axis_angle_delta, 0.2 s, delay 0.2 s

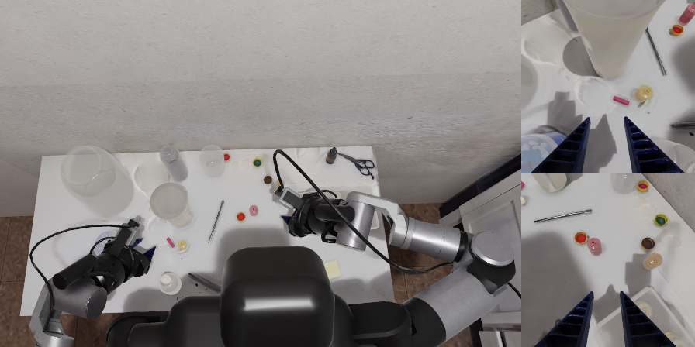R 332 -82 96, 31 53 -79, 86 -51 0, 33. L 256 297 95, 55 -35 -76, -52 -85 2, 42. Camera 42 -5 1254, 33 -1 -94, -4 -100 0

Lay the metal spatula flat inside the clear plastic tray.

right position: 0.7 -2.7 0.1; rotation: -0.27 -0.02 -0.96 1.7; gripper: 3.4
left position: 0.1 -2.3 -0.5; rotation: 0.47 0.69 -0.55 4.5; gripper: 4.0
